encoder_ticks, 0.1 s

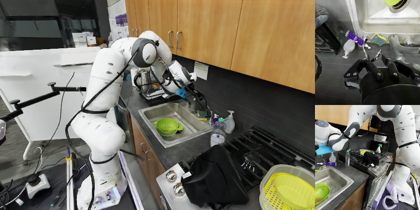R joints 23 26 -4 -106 -51 157 68, 714 236 337, 60 -13 -79, 10 99 -9, 50. Camera 3 -517 834, 39 79 -48, 88 -47 -5
2315,2344,2005,843,1462,3837,2827,50

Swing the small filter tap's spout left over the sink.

2307,2361,2019,865,1495,3819,2806,50
